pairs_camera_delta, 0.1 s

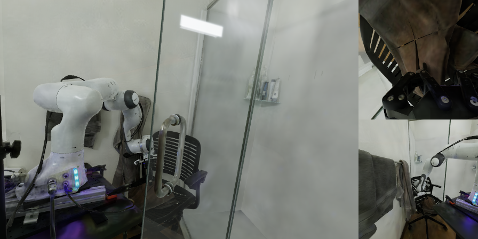R -203 459 1255, 11 97 -23, -12 24 96, 44. Camera 545, 11 -98 -15

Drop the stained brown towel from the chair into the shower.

position x=+8 y=-70 z=-11 rotation rx=+0.0 ry=+0.0 rz=-0.1 grip=-40
